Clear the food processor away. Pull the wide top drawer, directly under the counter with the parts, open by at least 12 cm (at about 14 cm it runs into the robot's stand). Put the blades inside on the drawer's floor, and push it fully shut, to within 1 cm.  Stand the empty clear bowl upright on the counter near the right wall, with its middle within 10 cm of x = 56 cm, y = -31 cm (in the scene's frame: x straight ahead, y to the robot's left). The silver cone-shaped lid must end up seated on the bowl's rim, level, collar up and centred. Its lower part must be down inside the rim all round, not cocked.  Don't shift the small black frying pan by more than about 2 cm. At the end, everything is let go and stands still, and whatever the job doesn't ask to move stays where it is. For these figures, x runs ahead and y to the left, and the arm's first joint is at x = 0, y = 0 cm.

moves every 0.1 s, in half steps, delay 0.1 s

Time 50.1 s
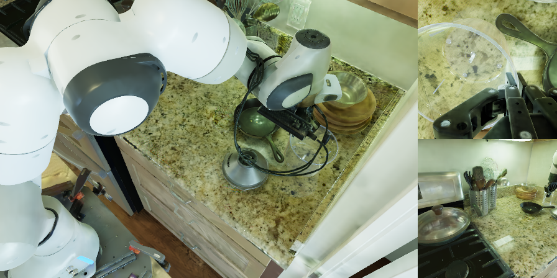C556 R557691386511599504428505569006e459569332

R525526502496498494494
R525526502496498494494
R525526502496498494494
R525526502496498494494
R520524503
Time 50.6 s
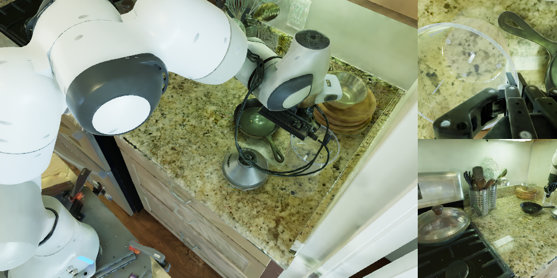C556 R558692386511599504428506569006e460570332

R512520502
R506516500
R501510498
R497508497
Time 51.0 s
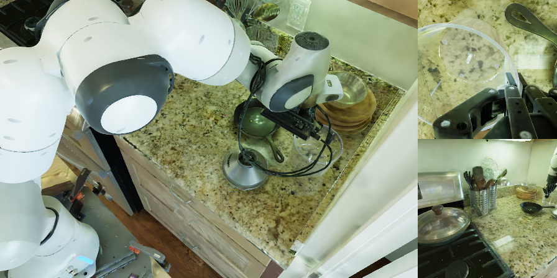C556 R561694387514599503427508568006e461572334

R495508496
R495508496
R495508496499500502528
R495508496499500502528
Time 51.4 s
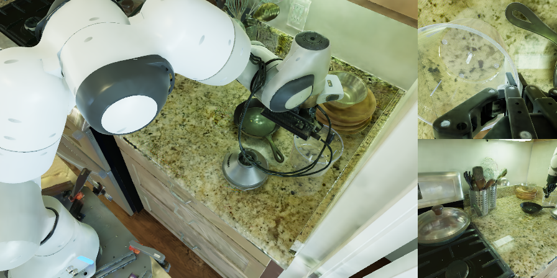C556 R561694387514599503427508568006e462572334

R495508496499500502528
R498498499500500500518
R502488501501500498509
R502484501
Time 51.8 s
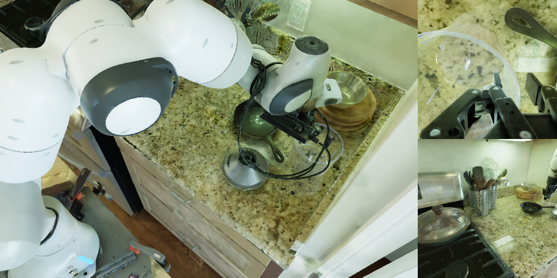C556 R560696386513599502427508568034e462573334

R500486500
R496490499
R496492499
R494494498
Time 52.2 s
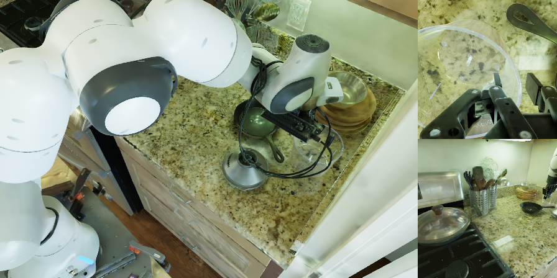C556 R561695386514599502427508568034e462573334

R492496497
R492500497
R490480499
R489460500
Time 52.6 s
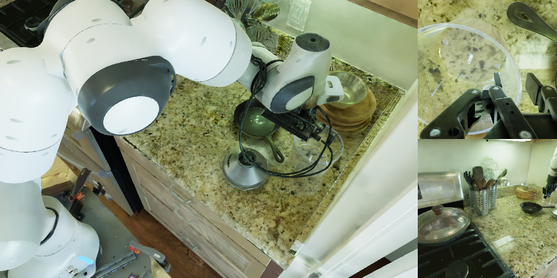C556 R561694386514599503427509568034e462572334

R485430499
R479408499
R462414489501500504540
R445426481504500506540
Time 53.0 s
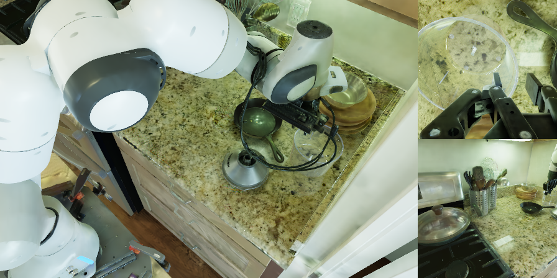C556 R561685386515599502427510568036e458569333

R413458463506500508540
R388484446509500510540
R362500428509498510531
R346504419512496508522
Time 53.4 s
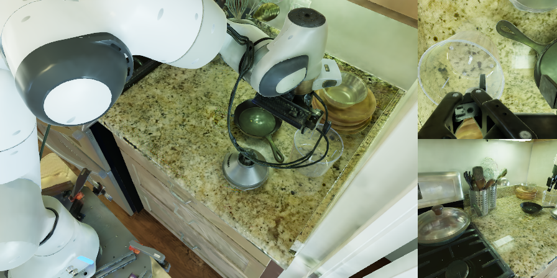C556 R551678382513599503428508569070e449561329

R348502419513496507513
R355498424513496505500
R387494441510496501500
R413494457509496499500
